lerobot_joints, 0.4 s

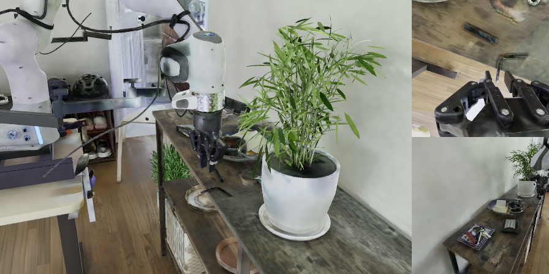R joints -25 33 -22 -108 21 139 100, 443 -453 71, 2 2 -100, 34 -94 -1, 28. Camera 120 -1325 553, 31 86 -39, 94 -34 1
{"j1.pos": -25.4, "j2.pos": 33.2, "j3.pos": -21.8, "j4.pos": -108.2, "j5.pos": 20.7, "j6.pos": 138.6, "j7.pos": 99.5, "grip.pos": 32}

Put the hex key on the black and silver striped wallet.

{"j1.pos": -25.3, "j2.pos": 37.4, "j3.pos": -22.4, "j4.pos": -105.3, "j5.pos": 21.5, "j6.pos": 139.8, "j7.pos": 103.2, "grip.pos": 31}
